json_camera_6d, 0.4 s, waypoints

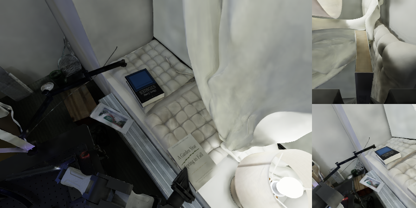R 123 291 735, 65 -66 36, -5 45 89, 20. Camera 891, 0 -50 -87
{"arm": {"position": [0.123, 0.291, 0.735], "rotation": [0.755, 0.602, -0.261, -0.046, 0.446, 0.894], "gripper": 0.020}}

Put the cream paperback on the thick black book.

{"arm": {"position": [0.022, 0.151, 0.741], "rotation": [0.733, 0.601, -0.320, 0.018, 0.452, 0.892], "gripper": 0.000}}
